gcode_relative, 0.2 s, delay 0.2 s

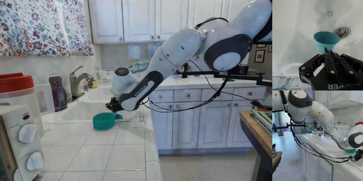R 839 -138 -40, 39 -43 -81, 72 69 -2, 8. Camera 425 588 305, 33 -91 -25, -94 -33 -4

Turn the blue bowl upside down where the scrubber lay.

G91 G1 X-2.4 Y5.6 Z39.9 A-3.5 B-3.2 C-0.4 S0.3
